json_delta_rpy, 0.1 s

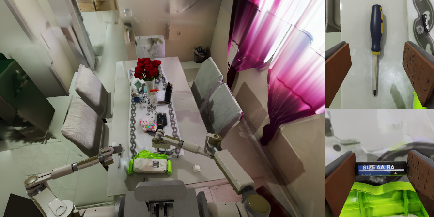R 523 -15 32, 1 -1 -100, -16 -99 1, 50. L 488 336 129, 41 4 -91, 10 -100 0, 52. Camera -73 -2 1302, 64 -2 -77, -4 -100 0

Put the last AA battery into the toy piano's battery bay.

{"right": {"position": {"x": 0.4, "y": 0.0, "z": 12.3}, "grip": 0.48}}
